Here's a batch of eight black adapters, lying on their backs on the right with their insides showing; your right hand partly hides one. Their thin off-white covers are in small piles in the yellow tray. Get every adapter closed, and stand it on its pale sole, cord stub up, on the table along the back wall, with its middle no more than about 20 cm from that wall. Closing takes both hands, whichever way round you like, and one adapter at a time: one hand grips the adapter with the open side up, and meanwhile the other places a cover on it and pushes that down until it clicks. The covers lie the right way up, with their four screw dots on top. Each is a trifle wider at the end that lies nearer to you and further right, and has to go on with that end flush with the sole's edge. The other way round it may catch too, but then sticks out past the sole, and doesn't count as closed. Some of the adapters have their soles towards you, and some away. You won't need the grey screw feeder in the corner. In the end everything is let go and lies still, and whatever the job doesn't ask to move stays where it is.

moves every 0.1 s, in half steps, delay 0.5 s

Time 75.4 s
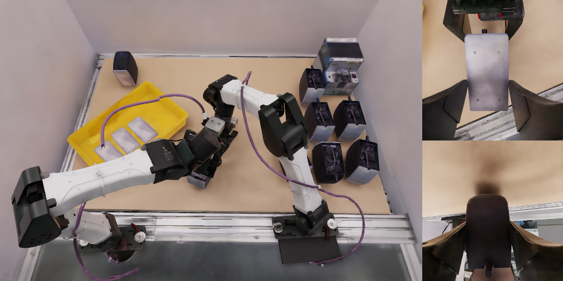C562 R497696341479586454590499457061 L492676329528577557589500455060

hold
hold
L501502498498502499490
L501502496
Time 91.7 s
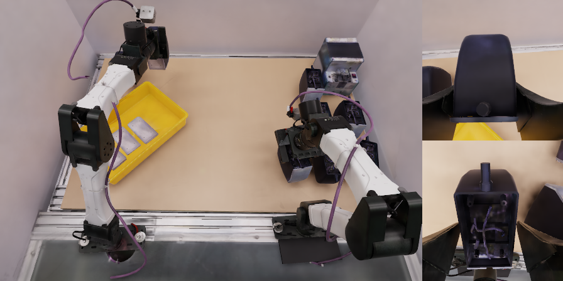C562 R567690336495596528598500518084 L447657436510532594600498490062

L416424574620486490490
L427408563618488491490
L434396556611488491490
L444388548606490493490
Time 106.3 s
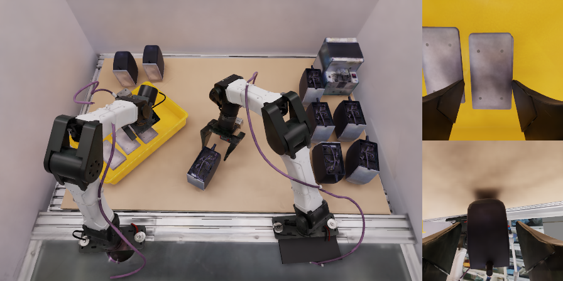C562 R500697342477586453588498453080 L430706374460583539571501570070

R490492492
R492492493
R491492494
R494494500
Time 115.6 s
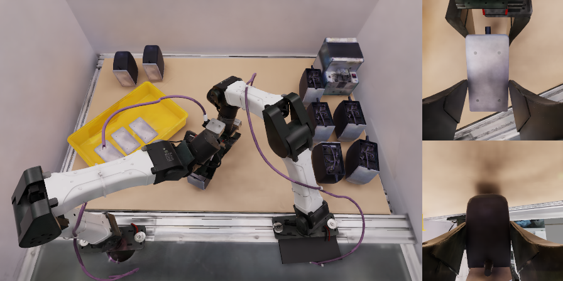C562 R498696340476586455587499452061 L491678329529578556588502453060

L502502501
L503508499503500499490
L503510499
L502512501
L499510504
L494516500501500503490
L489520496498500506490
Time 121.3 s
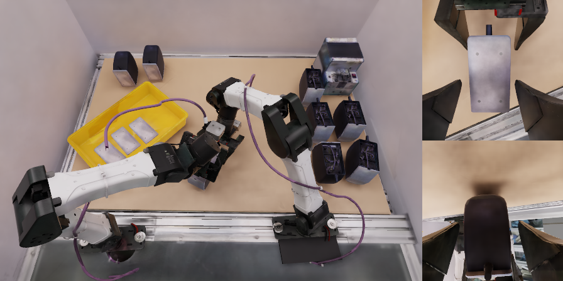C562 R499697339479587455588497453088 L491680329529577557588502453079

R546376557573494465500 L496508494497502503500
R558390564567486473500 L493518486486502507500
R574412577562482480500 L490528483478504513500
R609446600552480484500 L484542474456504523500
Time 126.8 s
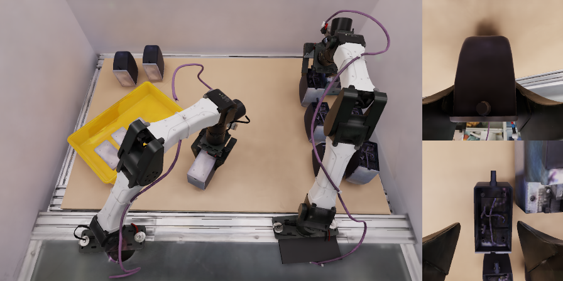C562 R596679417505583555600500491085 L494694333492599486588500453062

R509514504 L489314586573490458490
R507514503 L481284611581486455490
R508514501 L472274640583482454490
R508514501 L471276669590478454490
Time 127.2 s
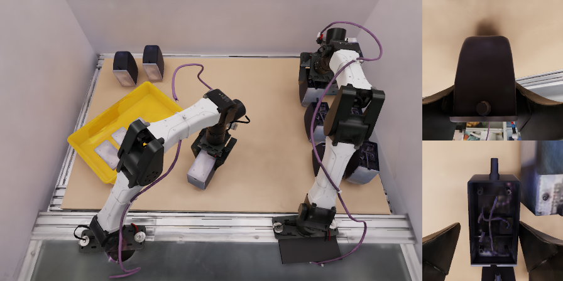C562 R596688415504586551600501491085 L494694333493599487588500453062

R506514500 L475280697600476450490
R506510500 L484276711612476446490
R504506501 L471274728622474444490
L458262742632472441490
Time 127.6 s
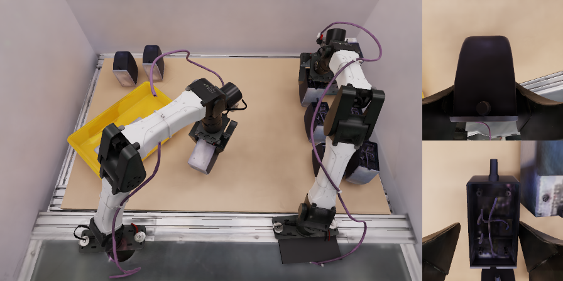C562 R596688416504586551600501491085 L495678343508599513589498455062

L446260737637468443490
L436252729640464447490
L436238712645464451490
L442216699652466449490
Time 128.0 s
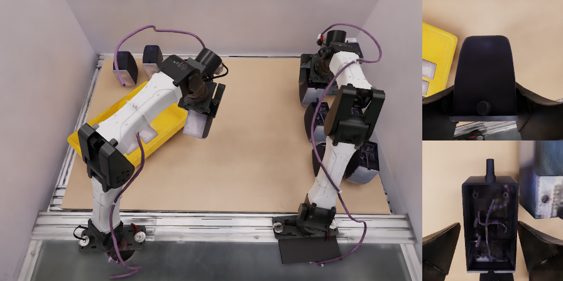C562 R597690416505586552600500490085 L490662372519586547594498466062

L438202697658464450490
L428198700667462451490
L419230696666462453490
L403266694665458454490
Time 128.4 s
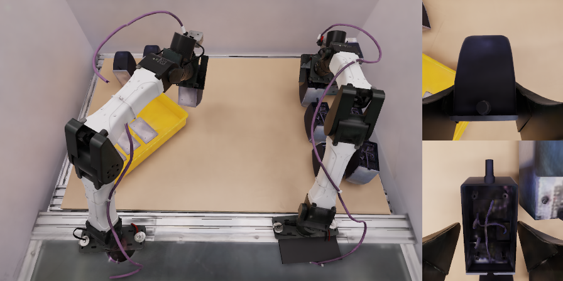C562 R597690416505586552600500490085 L479659399519564574597498477062

L395330675655460459490
L390382656647462462490
L396414635636466467490
L401436617629470470490
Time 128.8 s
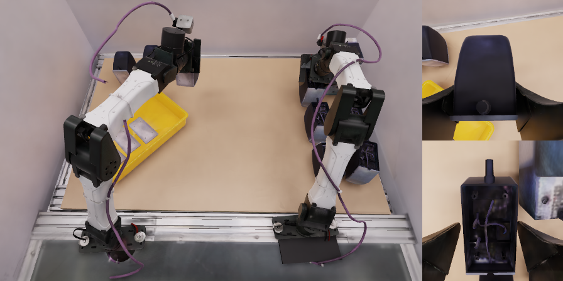C562 R597690416505586552600500490085 L478651413519543588598497481062

L411436602622474470490
L418436590615476471490
L424426577611478471490
L427418563604480473490
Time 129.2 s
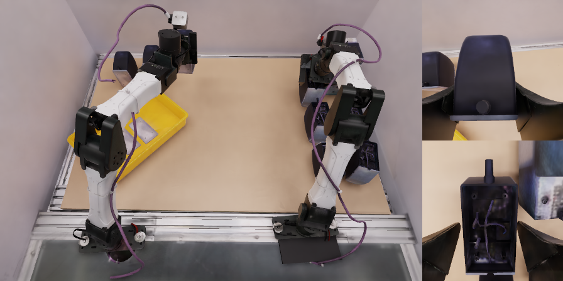C562 R597690416505586552600500490085 L473657429512526596599498488062

L434408551599482473490
L441392539593482473490
L450374527585486476490
L462352519579488476490
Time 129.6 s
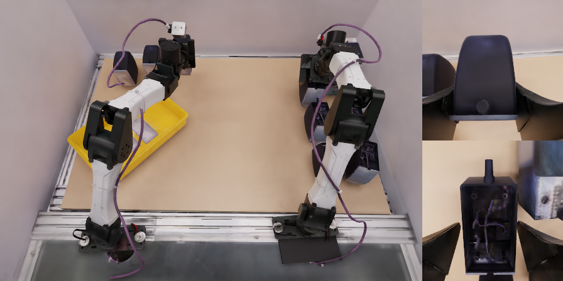C562 R597690416505586552599500490085 L470668436510518598600499490062

L475354514564490480490
L484358513551492486490
L490418498531492493490
L495476485513492499490
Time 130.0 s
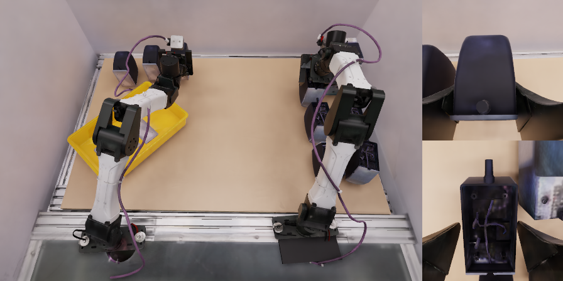C562 R597690416505586552599500490085 L465685441506514599600500494062

L494486483511494500527
L492496484504494501527
L487494488504492501524
L492482493506494500500
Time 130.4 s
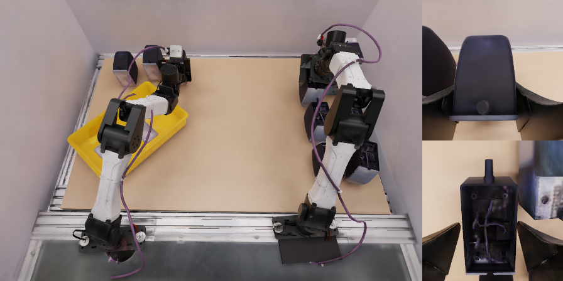C562 R597690416505586552599500490085 L464690442505512599600500495062

L494478493507496499500
L496478494507496499500
L496478494507496499500
L496476494507496499500
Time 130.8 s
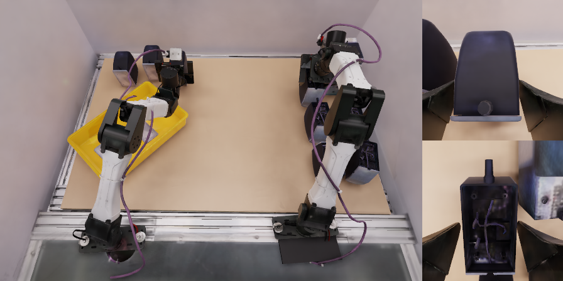C562 R597690416505586552599500490085 L463692440504512599600501496087

L498476495507498499500
L501470498508498497500
L504466501510500497500
L504466501508500497500
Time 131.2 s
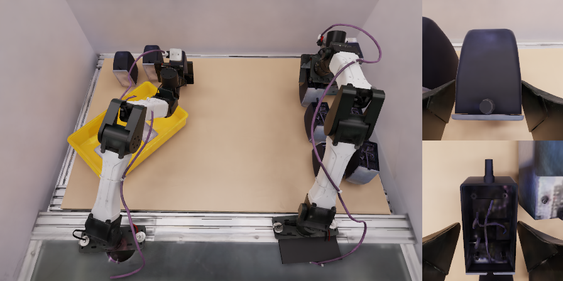C562 R597690416505586551599500490085 L462692440503512599600501497087

L504468501507502499500
L502476501
L502486501
hold
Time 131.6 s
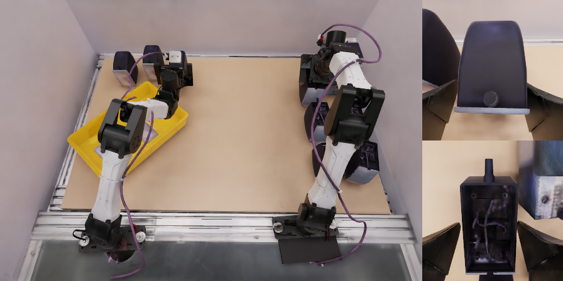C562 R597690416505586551599500490085 L461694439501512599600502499087

L500510500
L501512498
L501512498
L500512500
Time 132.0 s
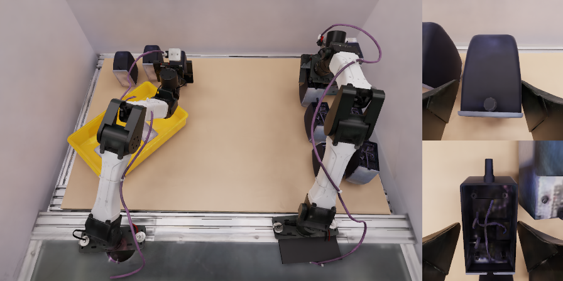C562 R597690416505586551599500490085 L462688440501508600600501499087

L500508500
L500508500
L500508500
L500508500
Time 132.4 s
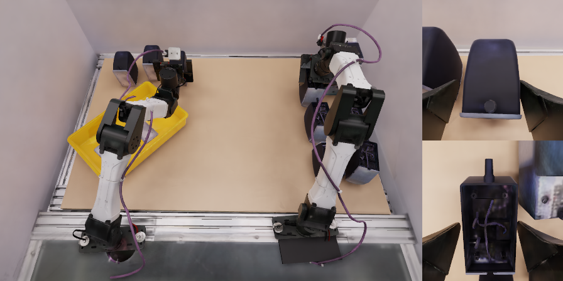C562 R597690416505586551599500490085 L462688440501507600600501499087

L500508500
L500508500
L500508500
R500498500503500499460 L500508500
R500498500503500499460 L500510500
R500500500502500501468 L499504497496500500500
R496500500502500501480 L499496493
R496498500502500501480 L498474484
R497500501502500501480 L497448475497498501500
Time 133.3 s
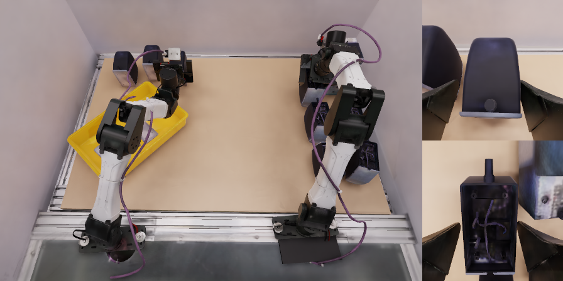C562 R597690416505586551599500490079 L462688440501508600600501499087

R499452513512500498490 L496412457
R502406527523500496490 L498380445505496498500
R494354532530502495490 L495378421503494497500
R484302539539504494490 L491394404499490497500
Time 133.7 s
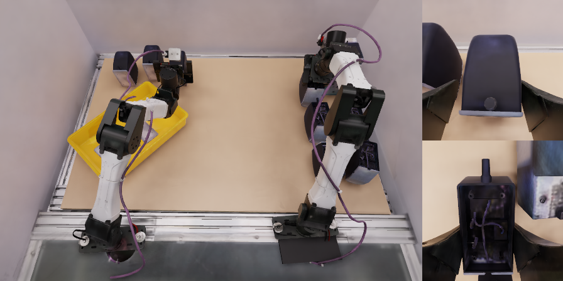C562 R598690416506586551599499490062 L462690439501511599600502499087

R446290547545508495490 L471444385480478501500
R411292561554510494490 L454486378467466502500
R372328535555512498490 L434528374451452499495
R347348499553514502490 L421558371439442497495
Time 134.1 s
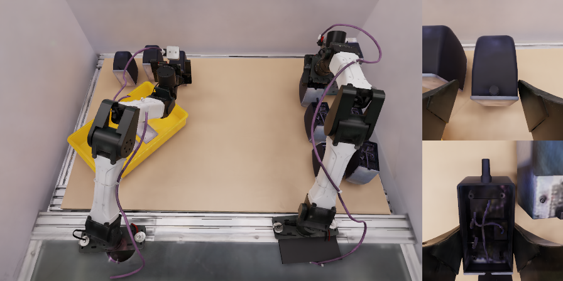C562 R597690415506586550599499490062 L461679431502512599600502498087

R350356455552520506490 L413574368434438493493
R371358429553528506490 L413578363433436490500
R391362424554534505490 L416568365435436485493
R399372425554538505490 L424550368439434480495
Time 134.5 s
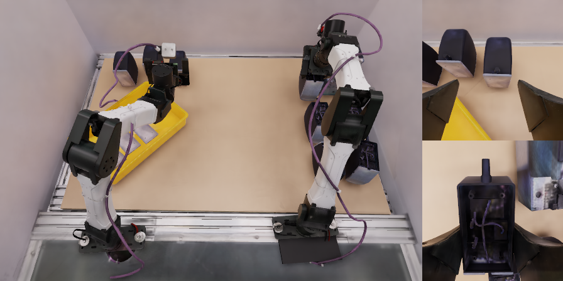C562 R589680418509585553599497487062 L458669414494521598600504506087

R400386427552538504490 L430530379448434473493
R397402424549540507490 L433522382454432469500
R391414417546538508490 L432524397461434467494
R392420409542538508490 L436526412467438465500
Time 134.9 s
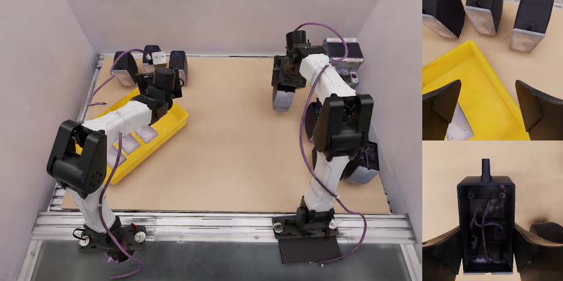C562 R562680399508585552599499485062 L448680396473551581596506528079

R401426402539540505490 L452534442480450470500
R410430397535540503490 L466540467491462475500
R418434394534538501490 L480552485500476485500
R424438394531536497490 L485568490500484494500
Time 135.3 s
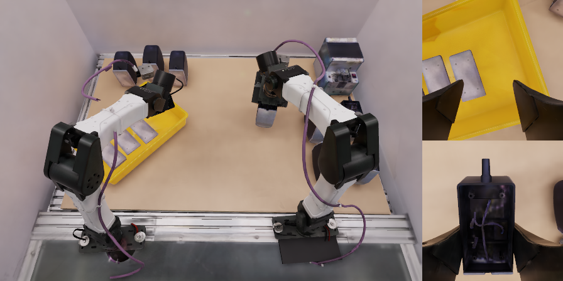C562 R546678382515582555597497478062 L442684382463571560587505548072

R423444398527534496490 L489560491499490497500
R415450405526530493490 L490548494498490499500
R413462422525528497490 L491534496497492501500
R421468429525524497490 L489528496497492503500
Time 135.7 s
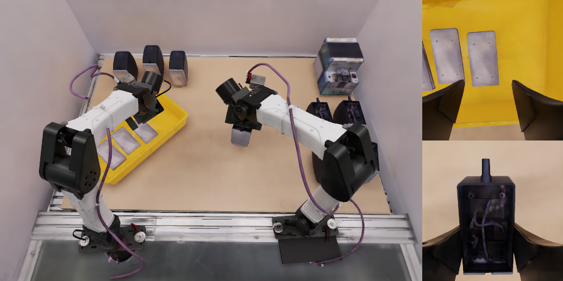C562 R525678362518580557596498472062 L435690374462581544575500566070

R442474451522520498490 L489526496497492503500
R458478466519514497490 L487524495497492503500
R481476488517510496490 L488524493495492502500
R496472500516506493490 L488524493495492502500
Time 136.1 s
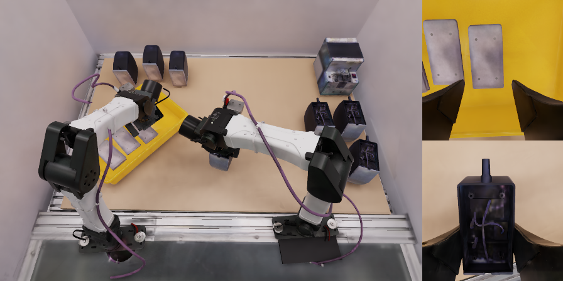C562 R507680340523580556594496466062 L435696372462583542574499567070

R507462509516504493490 L488522493495492502500
R512452513516502493490 L490516494497494503500
R513446516515500495490 L493506497
R513444516515498495490 L494498500
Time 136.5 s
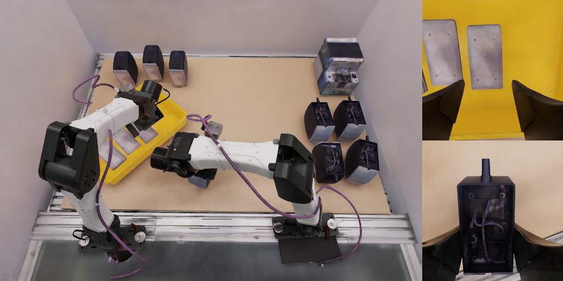C562 R492685328526579555592498461062 L435697372463582543574498568070

R514444514515498495490 L496496500
R516444515515498495490 L496496500
R516448515513498494490 L496496500
R518456514514498493490 L496496500
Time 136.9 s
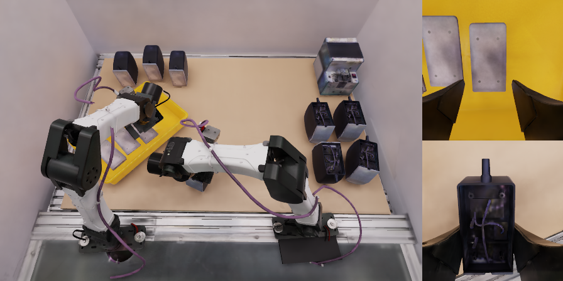C562 R491688327528579555590498457062 L434700371461583540572500570070

R521464513512498492490
R519474512512498492490
R514480508509498495490
R506484507
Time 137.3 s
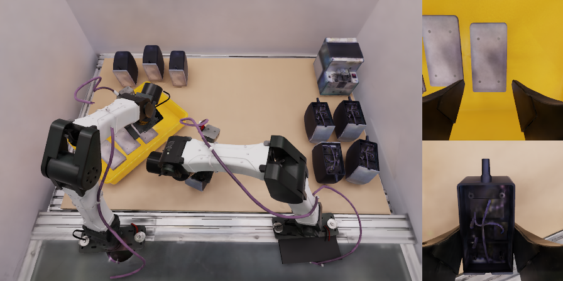C562 R490686328527579555590499457062 L434700371461583540571500570070

R500488504
R497492501
R497498501
hold
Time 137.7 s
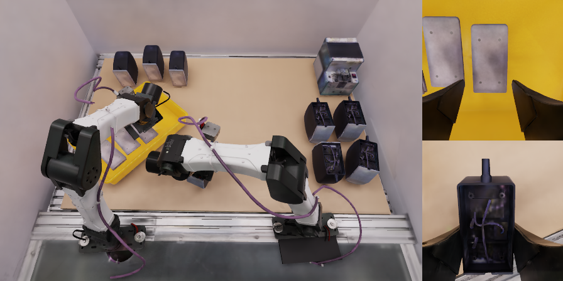C562 R492683329530576558591496458062 L434700371460583540571500570070

R496504499
R496504499
R493512501499500504490 L499502508
R488518502500500506490 L498506514503502499500
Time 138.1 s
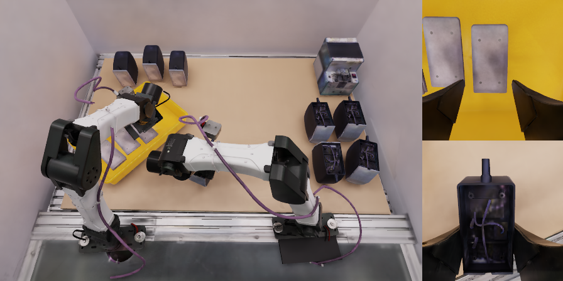C562 R493681329530574560591497458062 L434700371460583540571500570070

R488536504500500506490 L493516523
R490550503 L489524532
R498560499 L491532529
R505558498497500497490 L495536522
R505548498 L503526514501506498500
R503540497 L506522507499506497500
R504546491493502497490 L507520503498506499500
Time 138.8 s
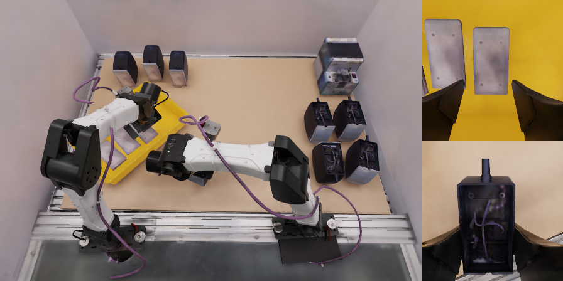C562 R491682330528575561591500458062 L432700372460583540570500571070

R506552485487502495490 L507518503
R507554483485502494528 L506518500
R508558480483502493528 L506516500
R506558479481502493525 L506516500
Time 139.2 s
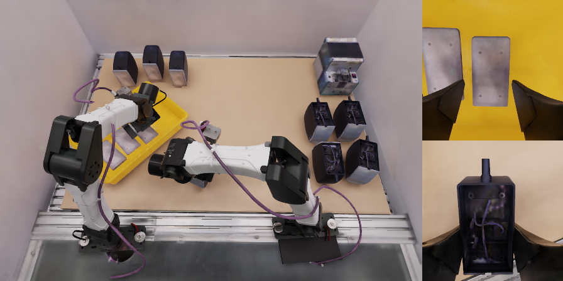C562 R492687330528575561591500458062 L430703374459582540570500571070

R504564474479502494500 L506512500
R505562476471498497500 L507508503
R507560483464496498500 L506504500
R514554497446494506500 L506502500
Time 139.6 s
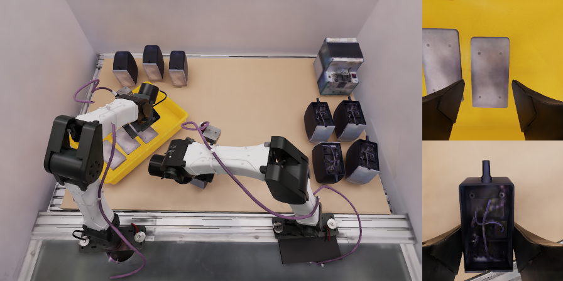C562 R492687330527574561591501458075 L430704375459582540571501571070

R522550509432492514500 L506502500
R526548517418492521500 L504500500
R521546513412490527500
R506548500405486533500
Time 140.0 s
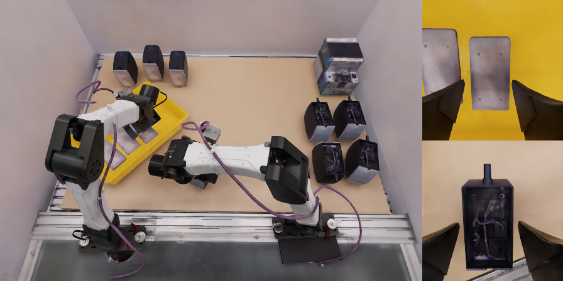C562 R491687330526574562591501460088 L430706375459582540571501570070

R492544493402484540500
R481536493400484546500
R482538491397486547500
R481554488396486544500
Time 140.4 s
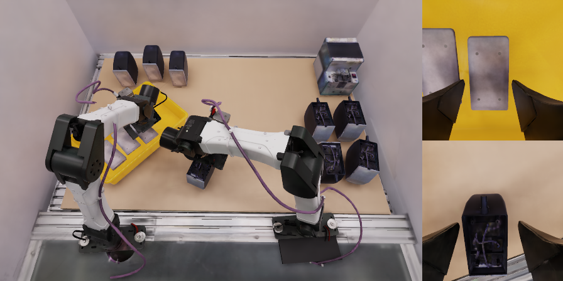C562 R499683339522587544590500456088 L430706375460582540572501570070

R480562485396486544500
R476568480404490545500
R470570479410492546500
R470570477429496538500
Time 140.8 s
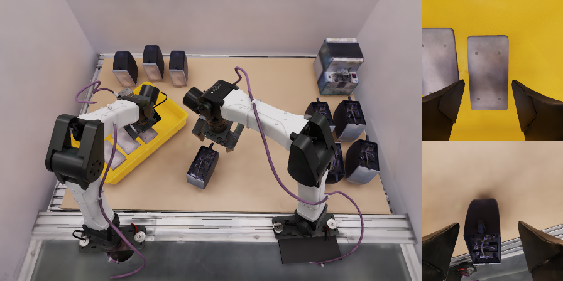C562 R502680346508598519590501456088 L431706375460583540572501570070

R469566481442498531500
R470552477457500526500
R468540477465500523500
R470536479468502521500
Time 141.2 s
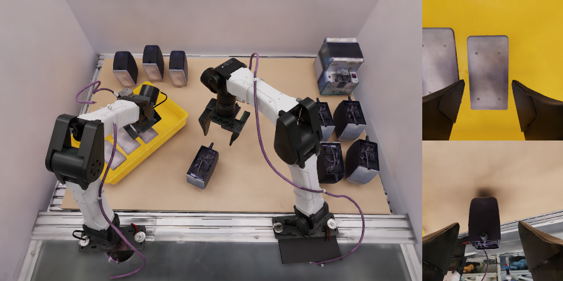C562 R505684351495599485590498457088 L431706375460583540572501570070

R471536480470504520500
R471538480471504518500
R473542481469504518500
R475540481472504517500
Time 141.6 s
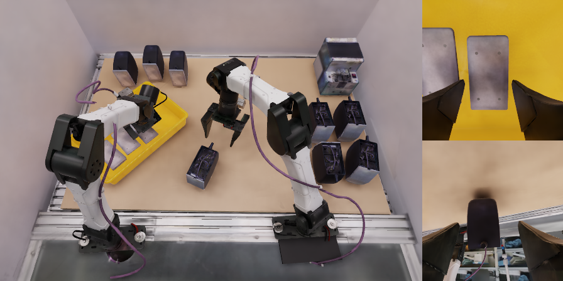C562 R505689352490595470591497460088 L431706375460583540572501570070

R477532482474504516500
R476516484481504514500
R477498488488504514500
R480492492493504512500
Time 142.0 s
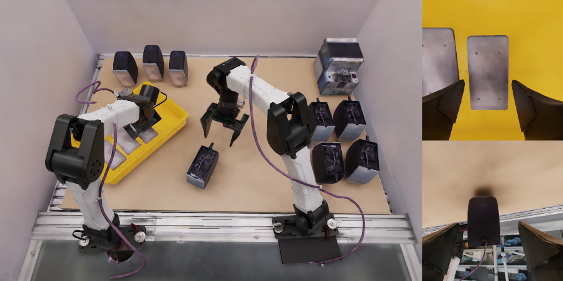C562 R504689351489594468592498460088 L431706375460583540572501570070

R485492494496504509500
R491494494
R497496497
R498494499
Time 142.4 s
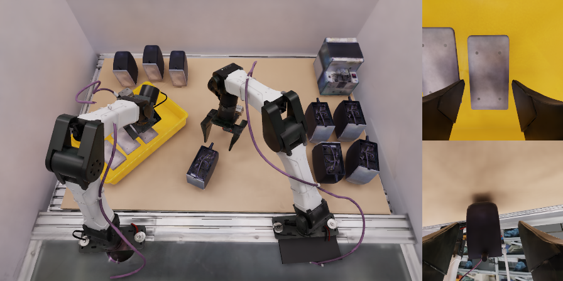C562 R504694350486591460591496460088 L431706375460583540572501570070

R499492502
R499492502
R502492501
R502492501
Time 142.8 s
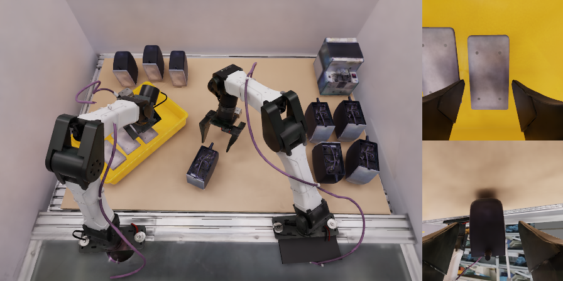C562 R502694349481588457591499458088 L431706375460583540572501570070

R502494501
R502494501
R502494501
R502494501
R502496501
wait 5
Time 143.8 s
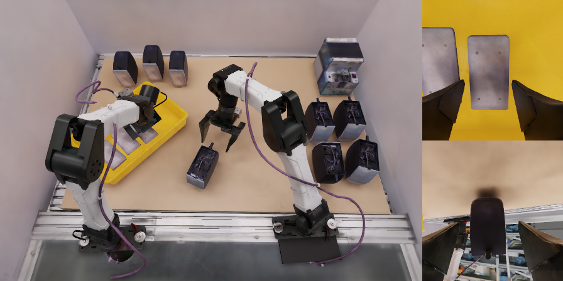C562 R501693349481589458591500458088 L431706375460583540572501570070

hold
R494502498497500501500 L501502503
R490502494 L503504503
R482506486494500504500 L504508501
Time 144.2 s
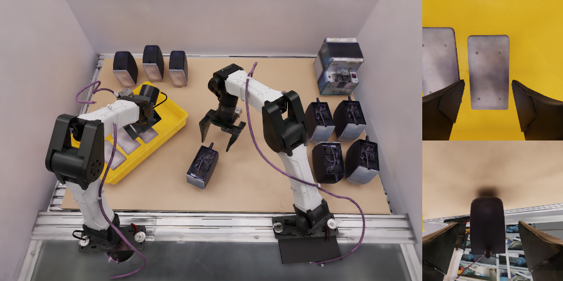C562 R502693349481589458591500458088 L431706375460583540572501570070

R476510480493502506500 L503512499
R471514471491502507500 L500510500
R465516464493500508500 L500508500
R465508469495500507492 L498508499
R471502471499500508492 L500508500
R477496478500500506492 L498508499
R483494482500500506500 L500508500
R484492491500500506500 L498508499
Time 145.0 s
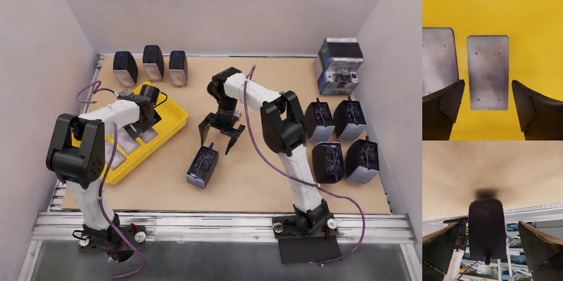C562 R501696346481588456590498457088 L431706375460583540572501570070

R488494493 L499508497
R489496496 L498506495
R489494496 L499506493
R489494496 L497506492
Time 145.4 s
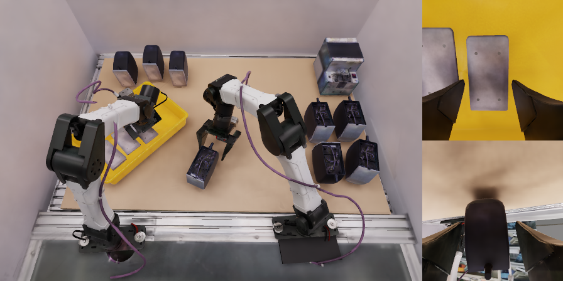C562 R498697342482587454591497458080 L431706375460583540572501570070

R489494496 L499504493
R491494496 L497502497
R493496497
R494496498
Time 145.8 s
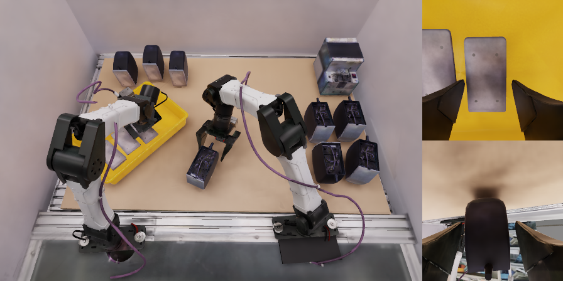C562 R498697342481587455591498458079 L431707376461582541572500570070

hold
hold
hold
hold
